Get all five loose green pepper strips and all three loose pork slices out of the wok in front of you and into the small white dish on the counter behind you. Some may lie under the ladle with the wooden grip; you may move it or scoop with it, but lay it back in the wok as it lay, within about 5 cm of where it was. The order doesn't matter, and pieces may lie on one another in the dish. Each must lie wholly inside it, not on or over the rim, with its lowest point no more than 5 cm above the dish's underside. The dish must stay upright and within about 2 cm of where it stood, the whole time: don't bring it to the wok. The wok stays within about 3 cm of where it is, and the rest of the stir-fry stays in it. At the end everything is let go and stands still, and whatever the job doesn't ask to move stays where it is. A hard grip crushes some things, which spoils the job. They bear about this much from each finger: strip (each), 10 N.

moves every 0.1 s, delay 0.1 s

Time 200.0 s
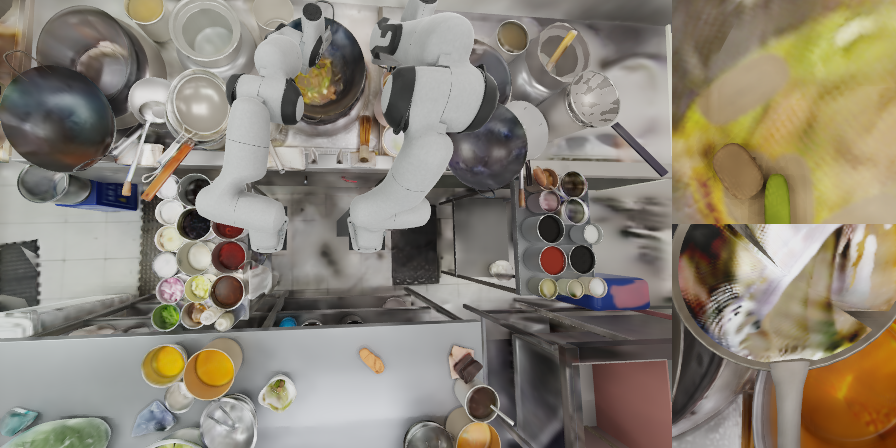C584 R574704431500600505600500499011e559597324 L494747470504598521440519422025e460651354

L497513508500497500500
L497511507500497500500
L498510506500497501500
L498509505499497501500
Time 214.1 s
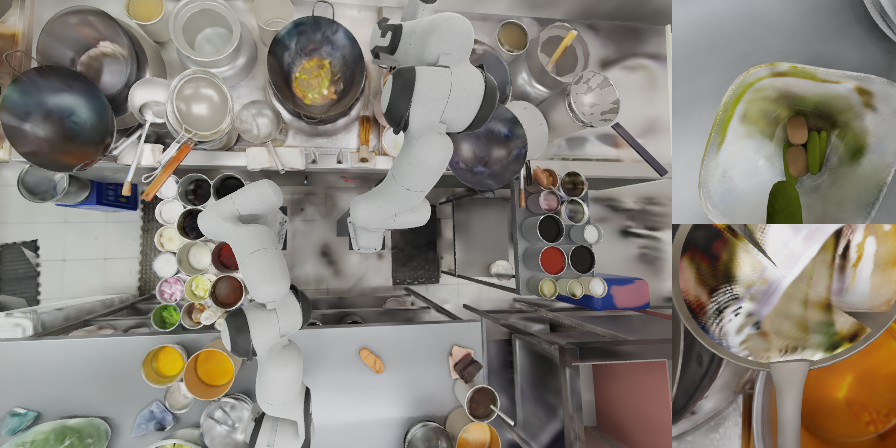C584 R574704431500600505600500499011e559597324 L465726088501600499406501535008e471640203

L499502504
L499502504
L499501503
hold
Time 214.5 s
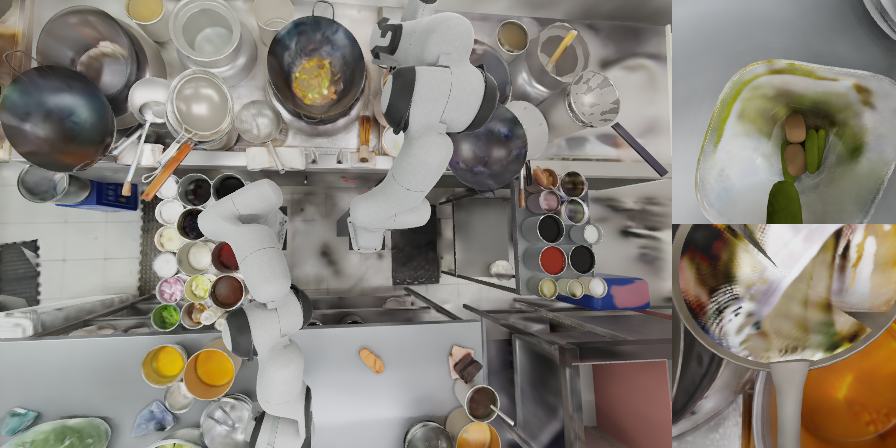C584 R574704431500600505600500499011e559597324 L465727089500600500406500535008e472640203

hold
hold
hold
hold
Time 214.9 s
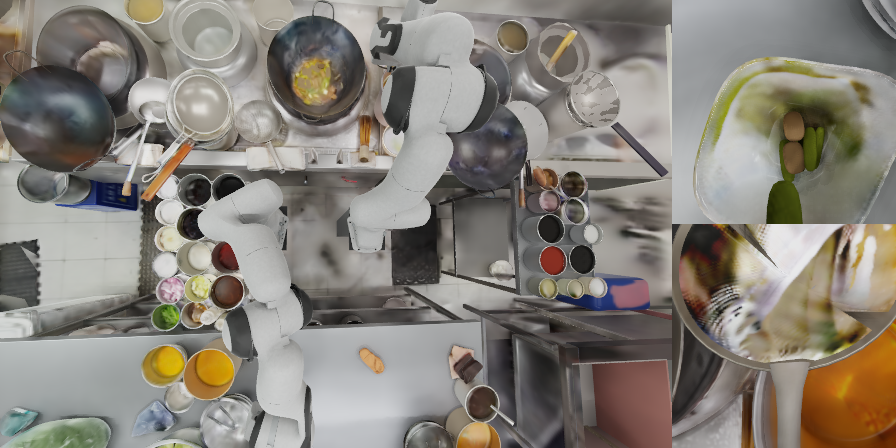C584 R574704431500600505600500499011e559597324 L465727089501600500406501535008e472639204

hold
L499515497
L498530495
L499532494
L499544492
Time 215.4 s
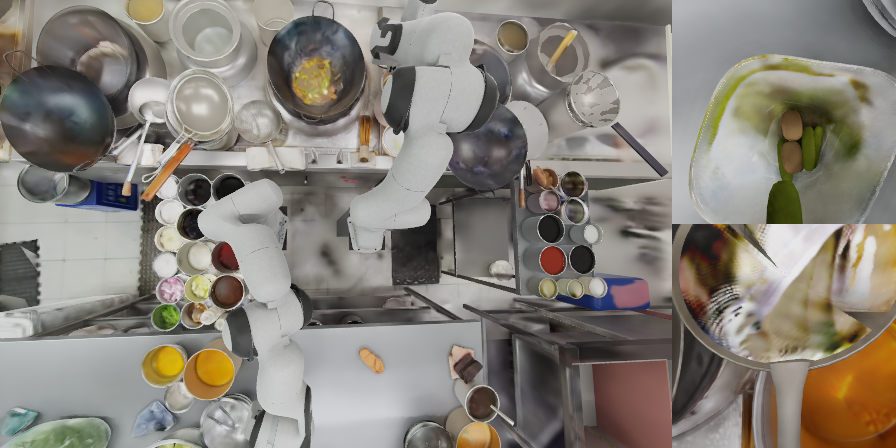C584 R574704431500600505600500499011e559597324 L465730090500600500406500535008e472641203

L499550489
L499542487
L500545486
L501548486
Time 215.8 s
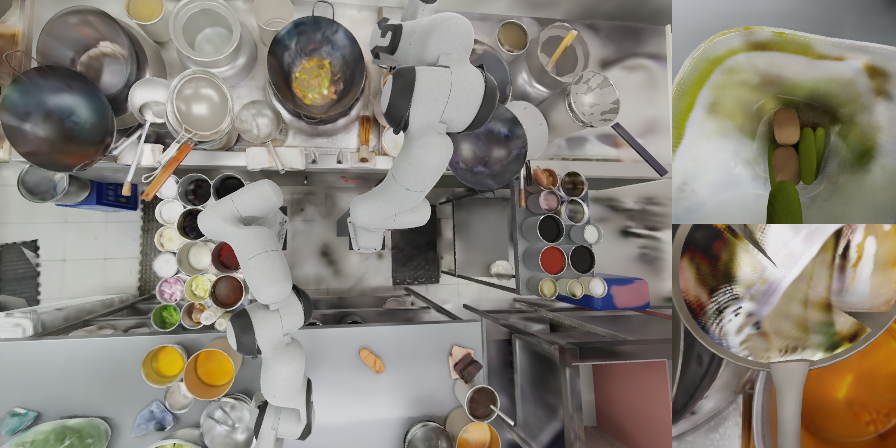C584 R574704431500600505600500499011e559597324 L464740090498600501406498534008e472646202

L503541486
L503533487
L503524488499501497500
L504515488499501497524
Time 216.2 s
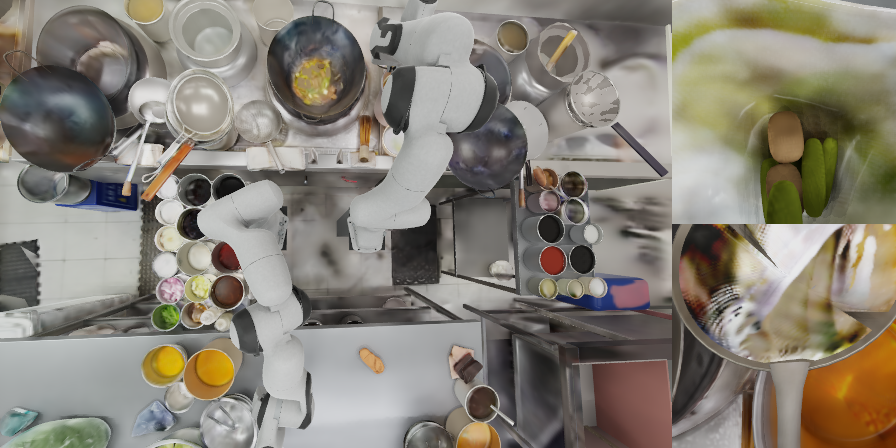C584 R574704431500600505600500499011e559597324 L463750089497600501406497534008e471653200

L504510489499502497524
L504508490499502497514
L504508491499502497500
L503508492499502497500
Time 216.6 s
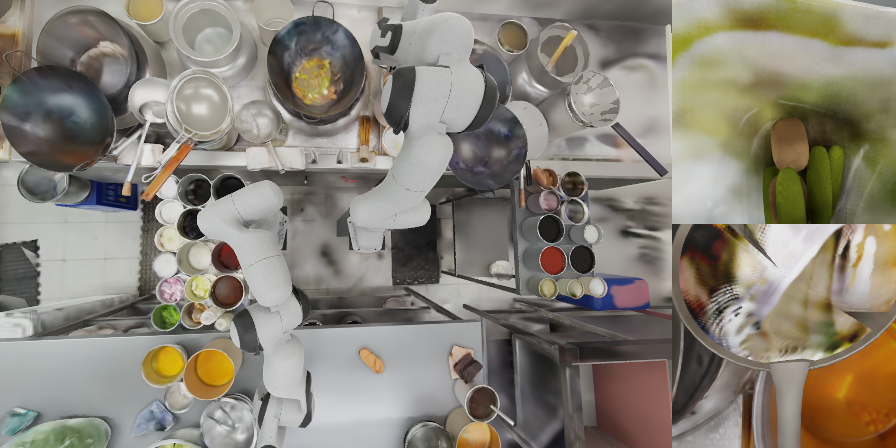C584 R574704431500600505600500499011e559597324 L463750089497600500406497533033e470654199

L503509492500502497500
L503508492500502497500
L504504493
L506481494e503496502
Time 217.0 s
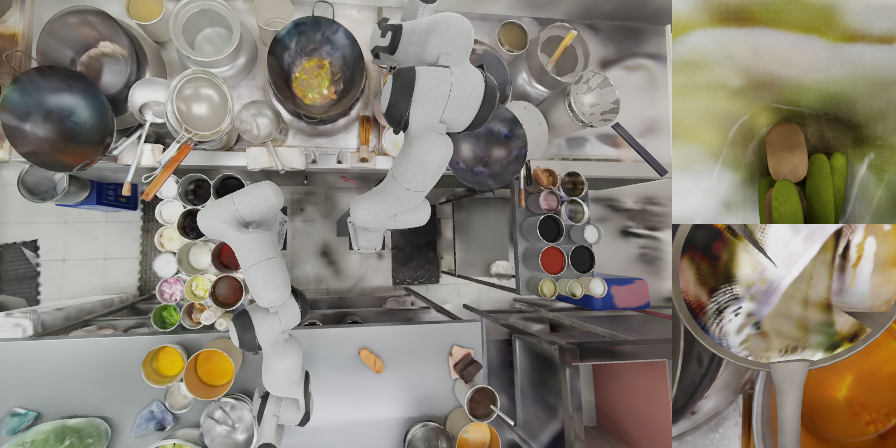C584 R574704431500600505600500499011e559597324 L463754088499600500407499535032e469656199

L507460496
L506442500
L505433506
L505429512
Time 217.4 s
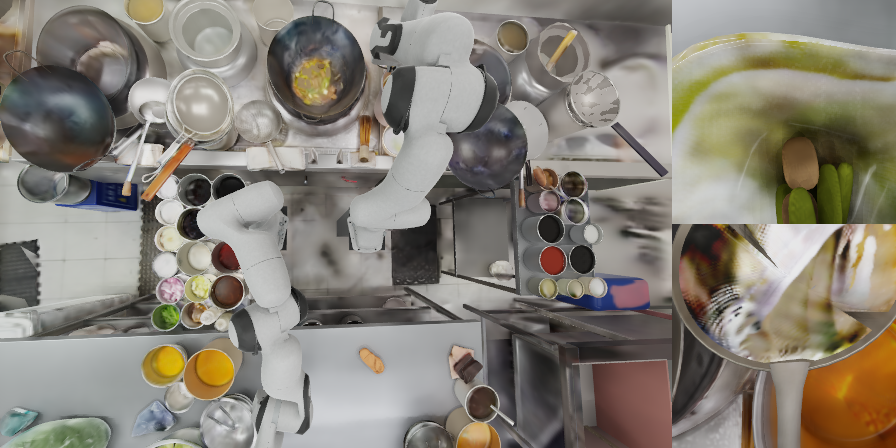C584 R574704431500600505600500499011e559597324 L464745085500600499406501535032e469654199

L503429518
L501448520
L499467521
L497484520502499502500
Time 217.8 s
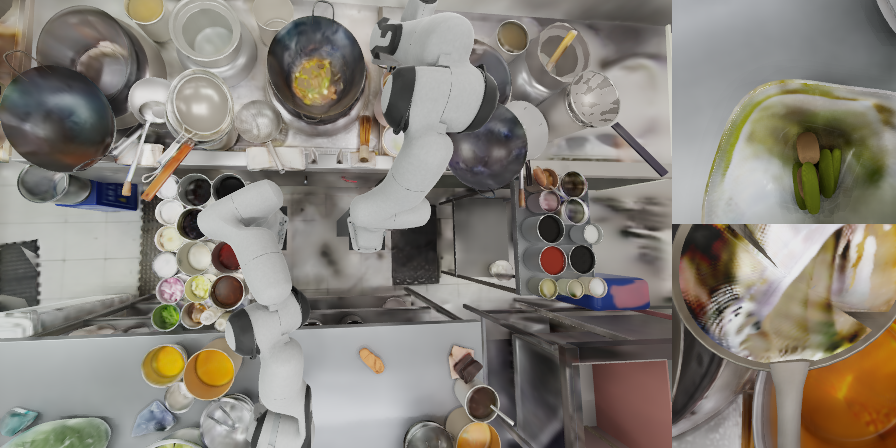C584 R574704431500600505600500499011e559597324 L466728084502600498407503536032e470646201

L495493519502499502500
L495495517502498503500
L496493514502498503500
L495493512501498502500
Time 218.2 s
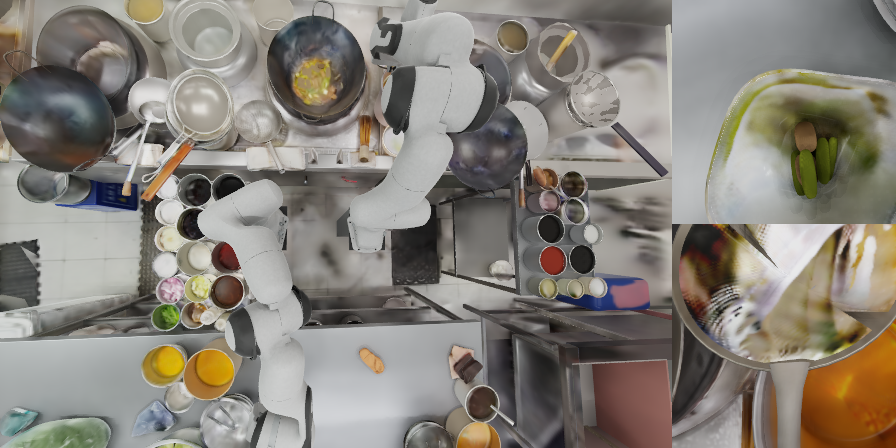C584 R574704431500600505600500499011e559597324 L467728086502600499407502536032e471644202

L493497512
L490504511
L488510509
L490512506
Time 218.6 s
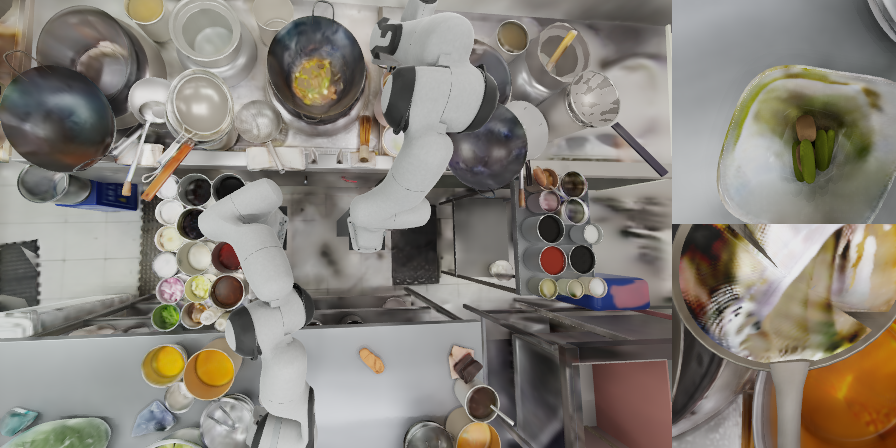C584 R574704431500600505600500499011e559597324 L466724088501600499406501534032e473640204

L495509502
L500505499
L503501496
L504500496
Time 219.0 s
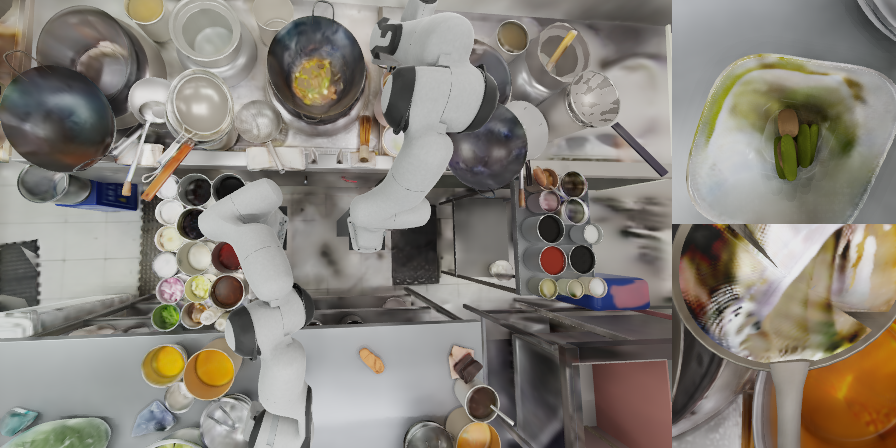C584 R574704431500600505600500499011e559597324 L464727090500600500406500535032e473639204

L503500496
L502500496
L501501496
L501501497
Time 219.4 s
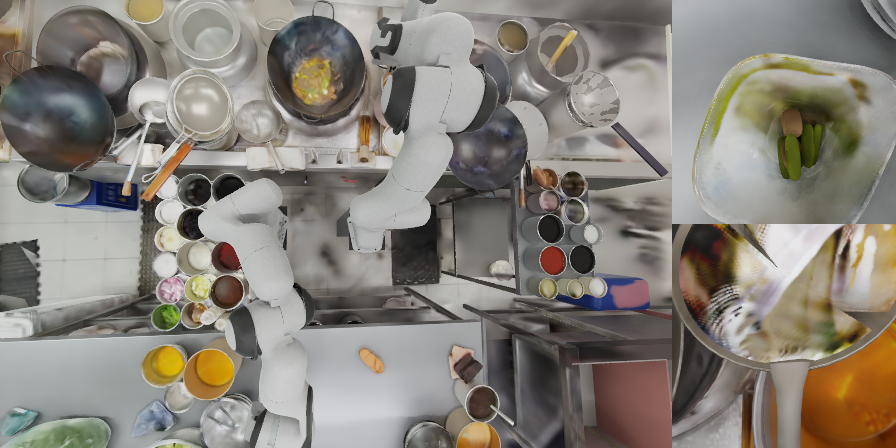C584 R574704431500600505600500499011e559597324 L465726090500600500406500534032e473639204

L500502497
L499502498
L499502498
L499502498
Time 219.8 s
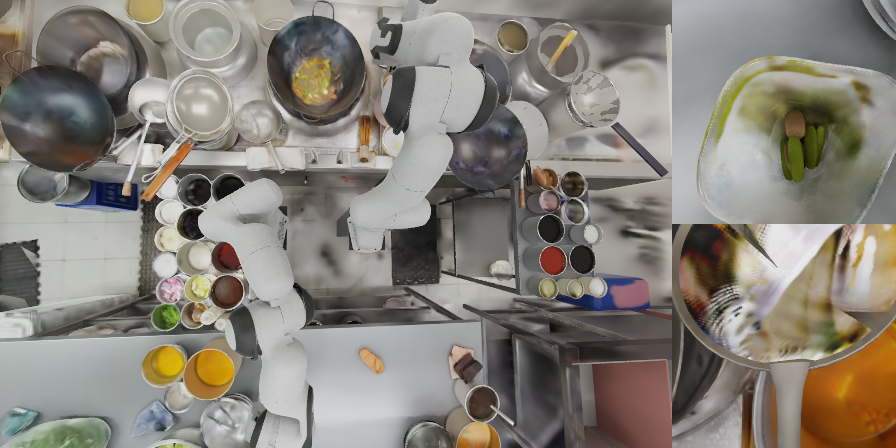C584 R574704431500600505600500499011e559597324 L465726089500600500406500534032e473640204

L499502499
hold
hold
hold
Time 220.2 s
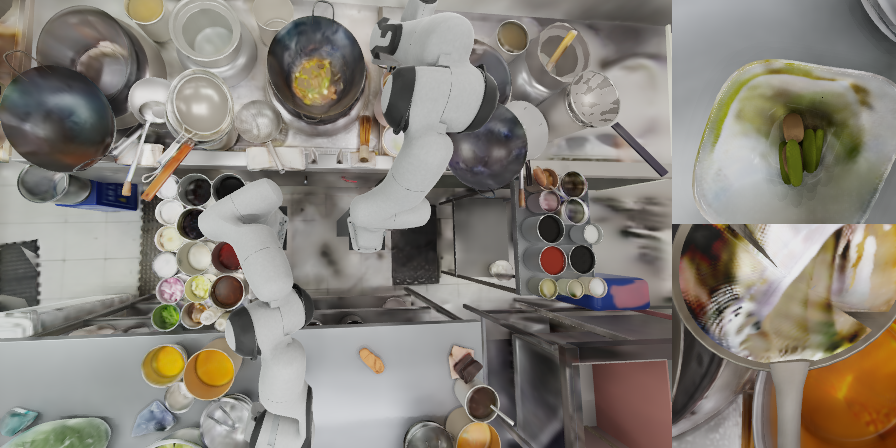C584 R574704431500600505600500499011e559597324 L465727089500600500406500535032e473640204

L501499501
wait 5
L491494501500502501500e498497500
L463481499499507503500e493490501
L420459499497514506500e484478502
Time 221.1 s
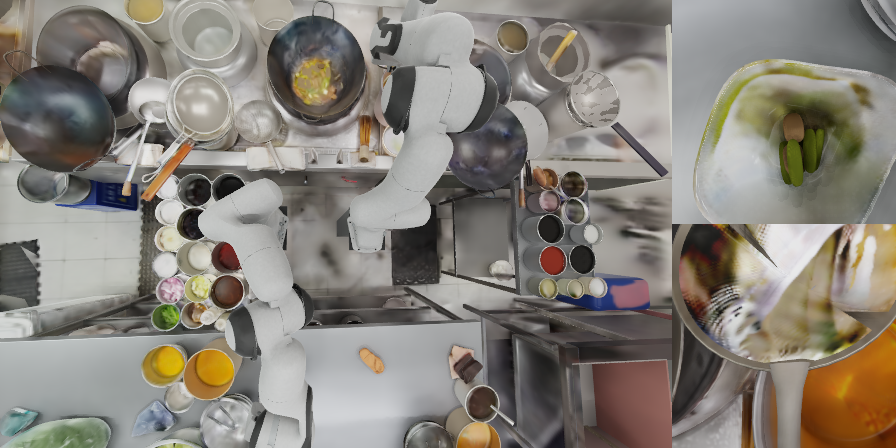C584 R574704431500600505600500499011e559597324 L464727089500600499407500536032e472640203

L369432506496523509500e473464505
L390441510497519507500e477465506
L361423529496526506500e471452512
L408445529498519504500e483461512
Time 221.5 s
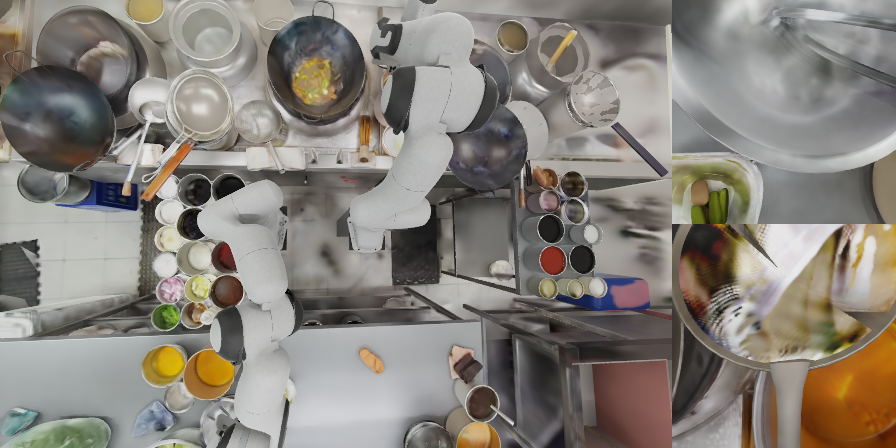C584 R574704431500600505600500499011e559597324 L427710087490599495417494555032e464634203

L371426552496528506500e477452519
L410447545497521504500e485462517
L364425577496532504500e474450525
L402446564497525501500e481460521
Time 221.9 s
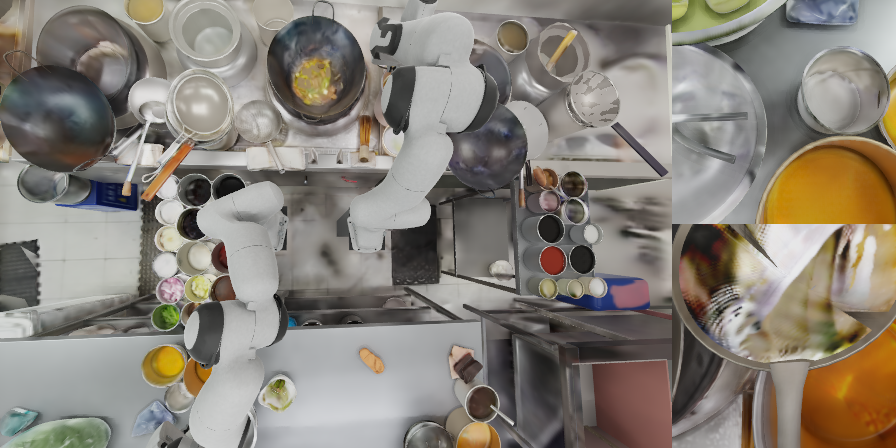C584 R574704431500600505600500499011e559597324 L396692095482598494431492572032e457625205

L362427606495536501500e470449531
L404449585496527500500e479459527
L374436633494538499500e470449539
L417457603495528497500e480460533
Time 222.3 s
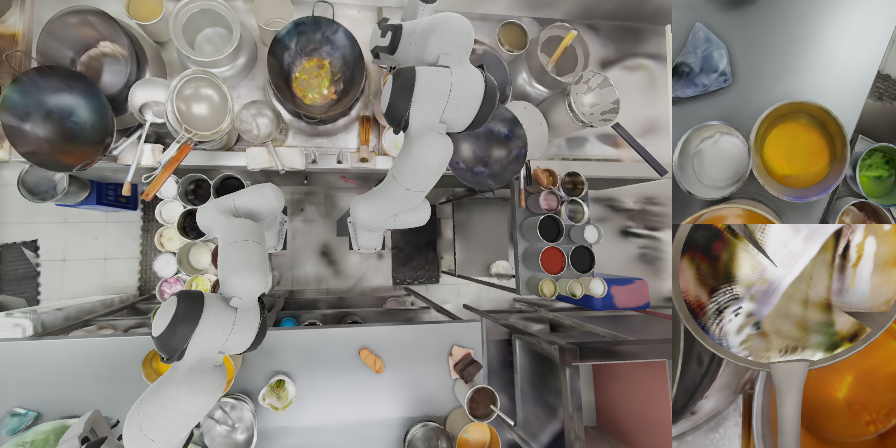C584 R574704431500600505600500499011e559597324 L356672119476597496458493590032e448615211

L395451655492539495500e472452546
L433469617493529495500e481462538
L421470669491539493500e475456552
L453485624492528493500e483466542
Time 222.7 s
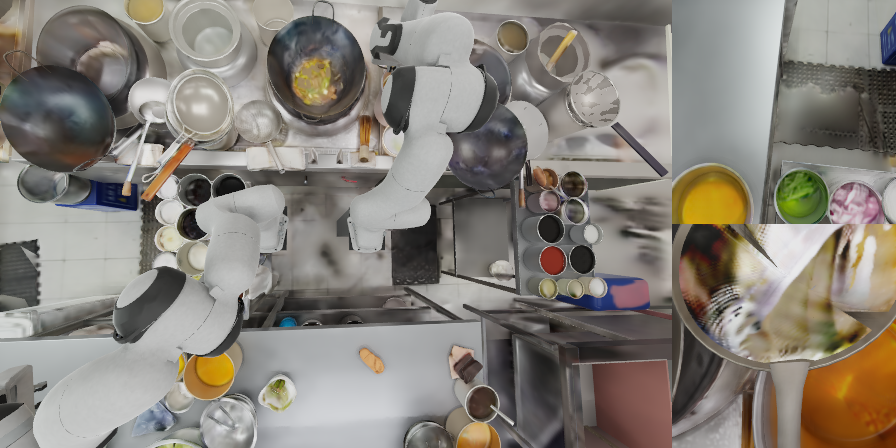C584 R574704431500600505600500499011e559597324 L320655162475597499497500600032e439604221

L450490672490538490500e478462556
L473500623491527491500e485471544
L477509665489536488500e481468557
L491513616491526490500e487475546
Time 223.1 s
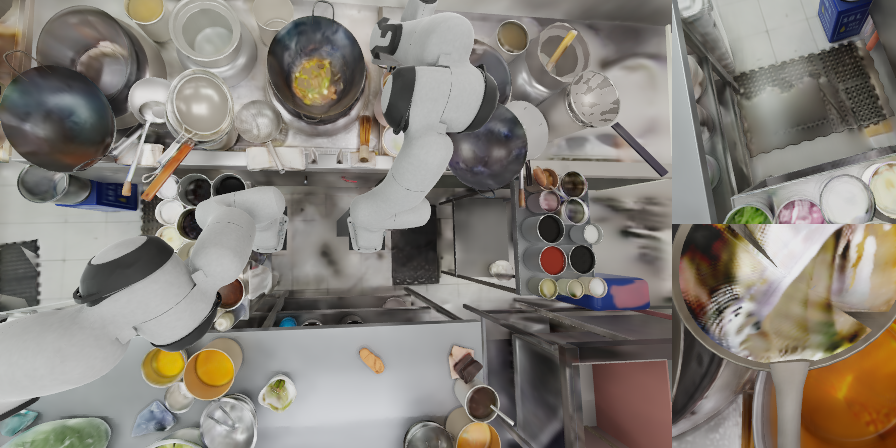C584 R574704431500600505600500499011e559597324 L305650202479598500527506596032e433597231

L500524650488533487500e485474557
L507523602490523490500e490480545
L518534627488529487500e490480554
L530544633486532486500e490481561
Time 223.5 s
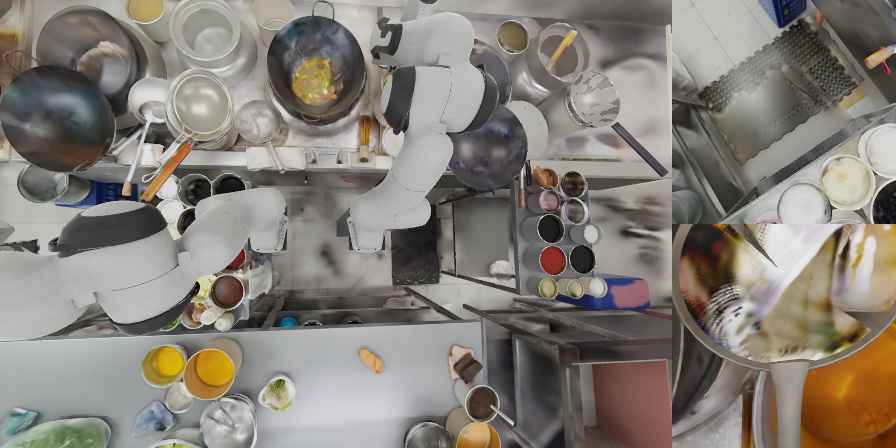C584 R574704431500600505600500499011e559597324 L302652247488599495559511580032e428590244

L528540601489524488500e493485549
L534545594487523488500e493487551
L534544572488519489500e495490546
L530538552491515490500e497493534
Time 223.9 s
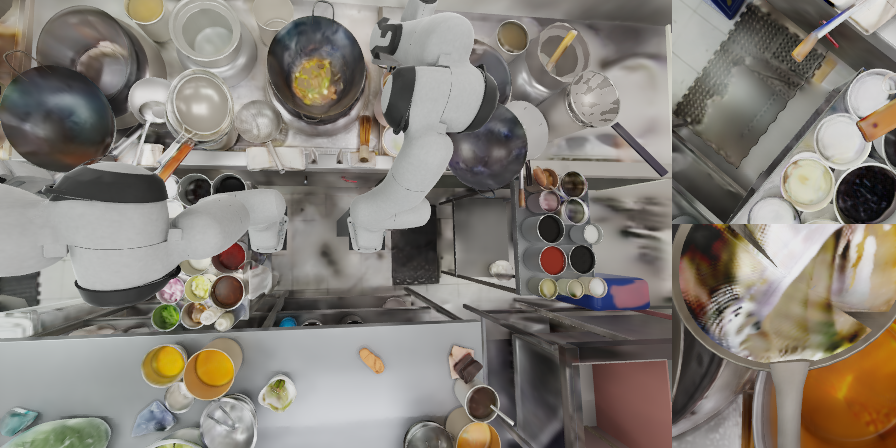C584 R574704431500600505600500499011e559597324 L309661281496599487580511560032e426586256

L522528529494509493500e498496523
L514520510497504495500
L509514499499501497500
L507512496
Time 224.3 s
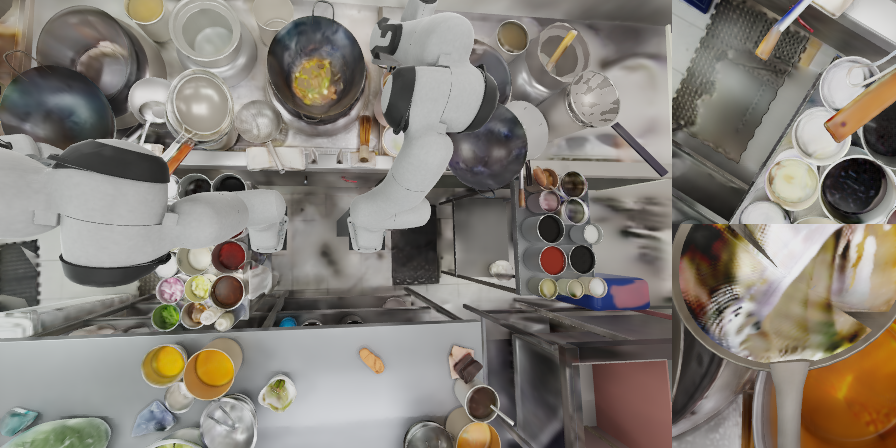C584 R574704431500600505600500499011e559597324 L313666289498598482585511552032e425585262

L507511496
L507511497
L507510498
L505508500
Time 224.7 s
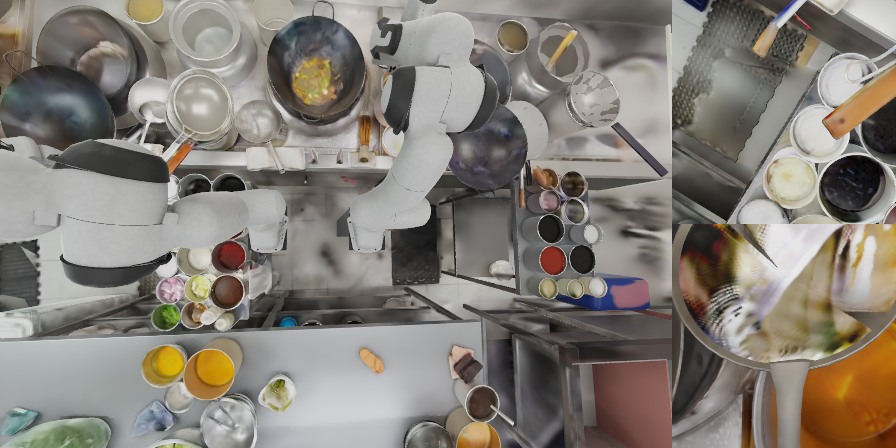C584 R574704431500600505600500499011e559597324 L314667288500598482585510552032e425585262

L502505501
L500502501
L498500501
L497499500
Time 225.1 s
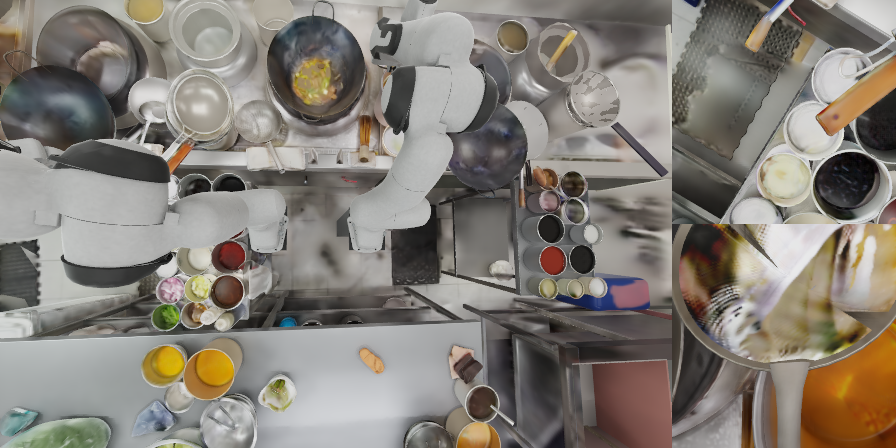C584 R574704431500600505600500499011e559597324 L315669288501598482585508552032e425585262

L497500500
L498500500
hold
L497497507499501501500e499499505
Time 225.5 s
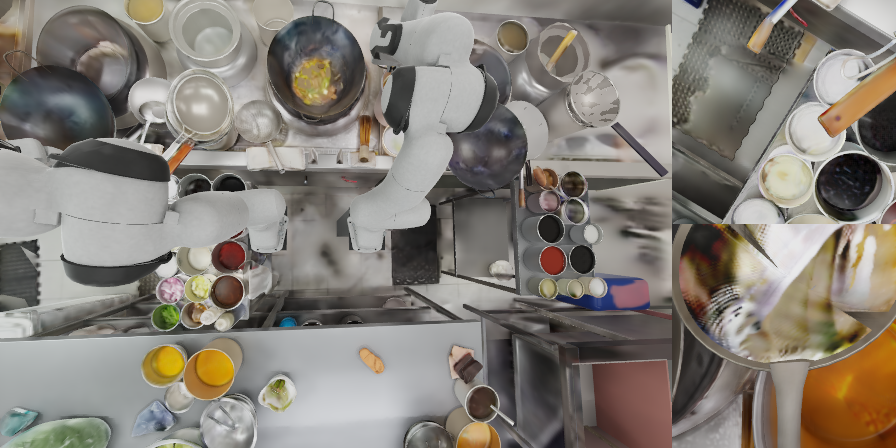C584 R574704431500600505600500499011e559597324 L315669288501598482585509552032e425585263

L491488529498506504500e498498516
L485477564496514508500e497497534
L483465608494524513500e497497556
L489460656491533517500e498499580
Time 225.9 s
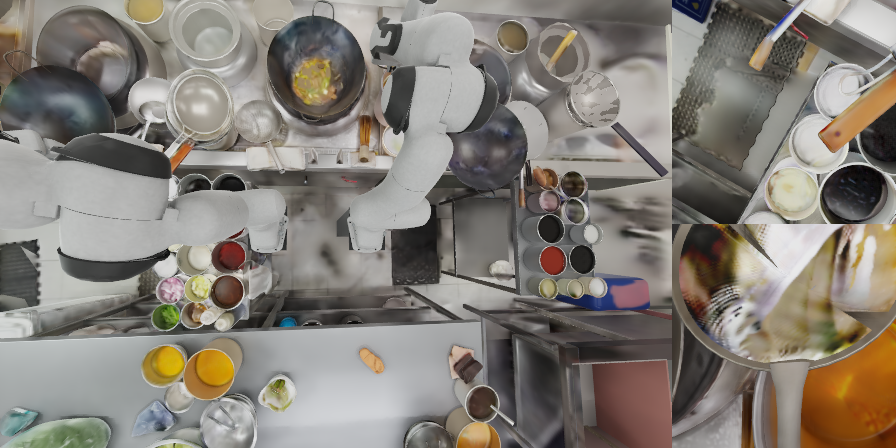C584 R574704431500600505600500499011e559597324 L312664301492598483589515543032e425585269

L493471625491526513500e498500570
L508481652489531514500e501506584
L530495681490539514500e506515595
L526495643493531511500e506514573
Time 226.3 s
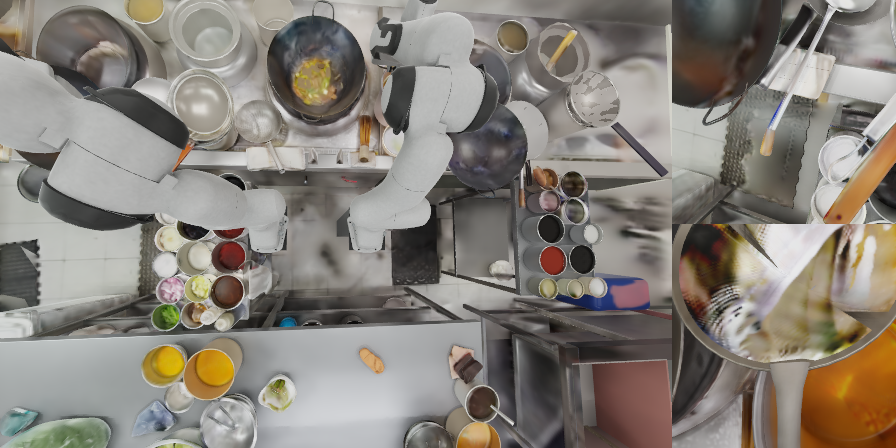C584 R574704431500600505600500499011e559597324 L314657342474595482595529515032e426585285

L561507679493539511500e515523585
L544505622495527508500e511519560
L585522658496538507500e519529571
L563515612497528505500e515522550
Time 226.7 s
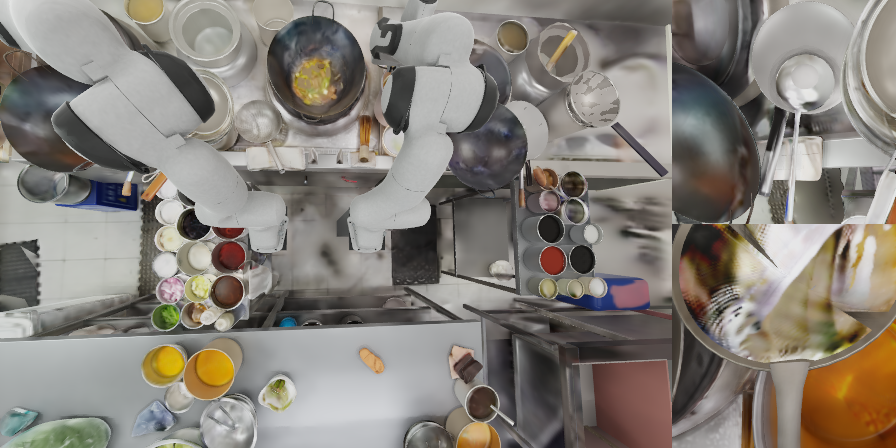C584 R574704431500600505600500499011e559597324 L331662391460591490590537479032e429590307

L614537647498539503500e525534564
L585527606499528503500e520527547
L639551629499538500500e530541558
L602536591499527500500e523532542
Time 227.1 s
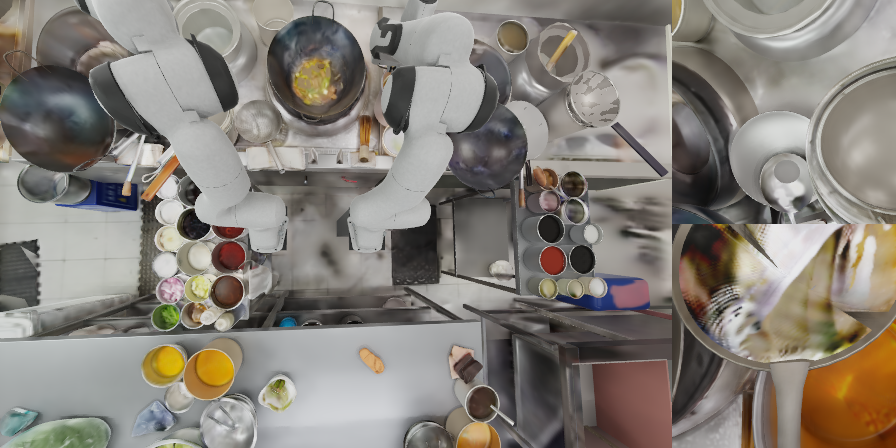C584 R574704431500600505600500499011e559597324 L366677432458591505575538446032e436599324

L655559604500536496500e533545550
L611539572500526498500e525534536
L659559576501533494500e534546540
L613538552501524496500e525534528
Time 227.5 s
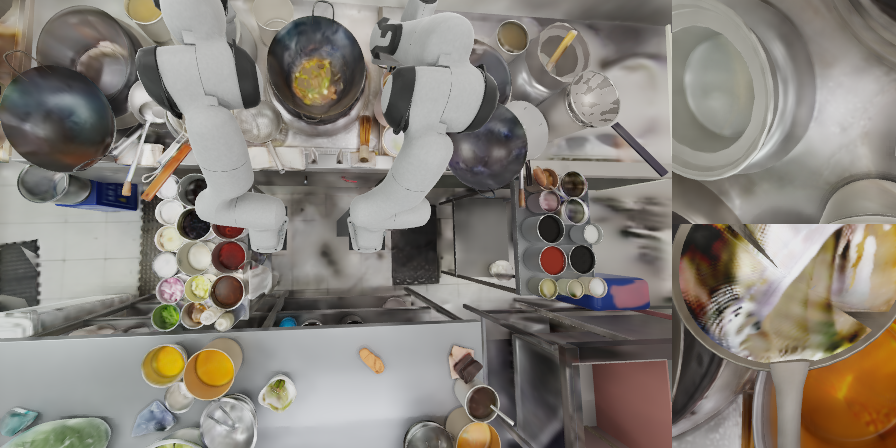C584 R574704431500600505600500499011e559597324 L408696456467593515557533425032e444610336

L655554549502530491500e534545531
L609534534502521494500e525534521
L642546528502525490500e532543523
L599528520502518494500e523532516
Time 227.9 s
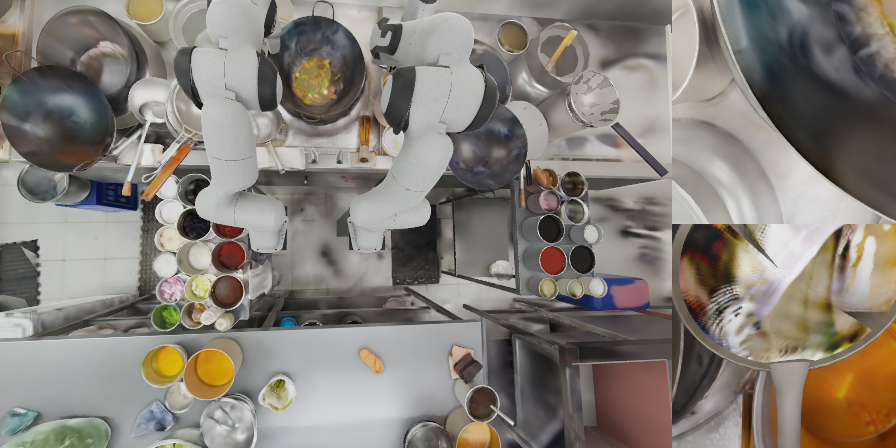C584 R574704431500600505600500499011e559597324 L444712465479596521542528414032e451619343

L623536514501521490500e528539516
L629537506501521489500e530541514
L600524506502516491500e524532510
L590521502502514492500e523530508
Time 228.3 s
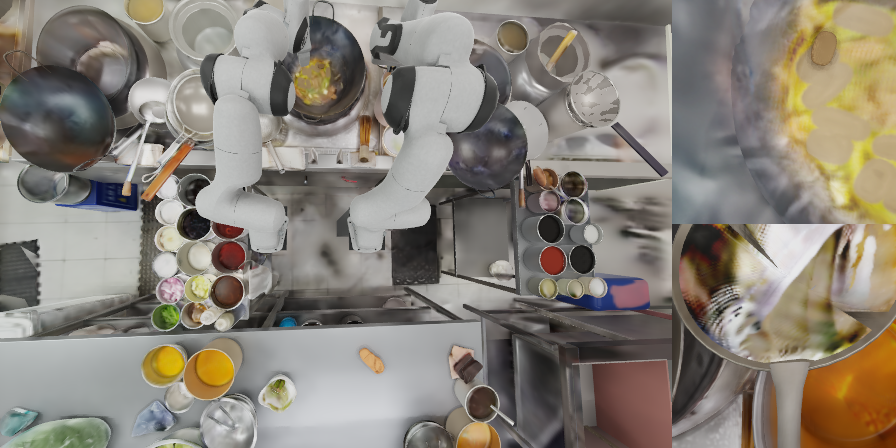C584 R574704431500600505600500499011e559597324 L483728465497597523526523406032e458630348

L562510504502510495500e517522505
L539500506502507497500e511514503
L522492509503505499500
L512488509503503500500
